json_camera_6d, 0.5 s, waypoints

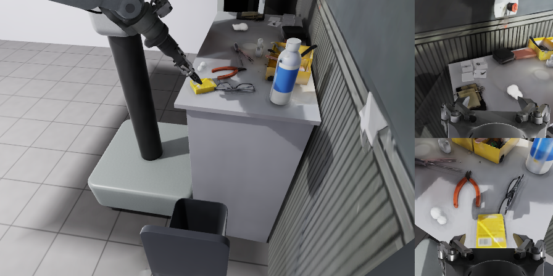R -37 -202 807, 54 43 72, 36 66 -66, 89. L 44 -797 1165, 71 70 10, -52 61 -60, 89. Camera 477, 0 -71 -71
{"right": {"position": [-0.037, -0.202, 0.807], "rotation": [0.763, -0.615, -0.200, 0.359, 0.659, -0.661], "gripper": 0.089}, "left": {"position": [0.044, -0.797, 1.165], "rotation": [0.479, -0.369, -0.797, -0.518, 0.614, -0.596], "gripper": 0.089}}

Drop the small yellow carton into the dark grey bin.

{"right": {"position": [-0.014, -0.182, 0.833], "rotation": [0.767, -0.611, -0.195, 0.359, 0.661, -0.659], "gripper": 0.084}, "left": {"position": [0.044, -0.797, 1.165], "rotation": [0.479, -0.369, -0.797, -0.518, 0.614, -0.596], "gripper": 0.089}}
